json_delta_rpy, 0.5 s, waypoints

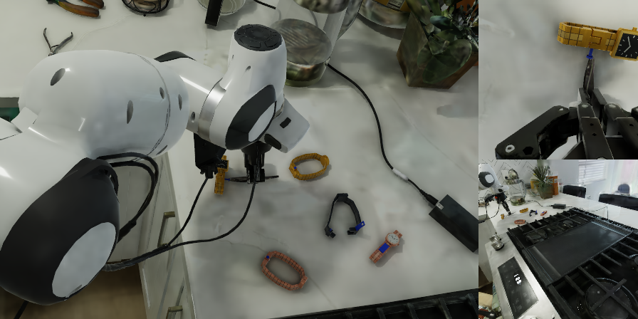R 676 42 26, 14 -13 -98, 70 72 0, 9. Camera 75 -217 869, 56 28 -78, 64 -74 20

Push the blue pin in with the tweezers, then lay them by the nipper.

{"arm": {"position": {"x": -10.7, "y": 8.1, "z": 3.5}, "rotation": {"roll": -0.1, "pitch": 0.5, "yaw": -0.5}, "grip": 0.00}}
